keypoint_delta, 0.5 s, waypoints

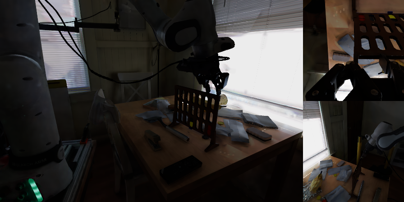R 256 163 620, 35 90 25, -58 0 82, 45. Camera 422, 0 31 95, 100 0 0

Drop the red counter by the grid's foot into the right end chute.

R486490500502501497497501504
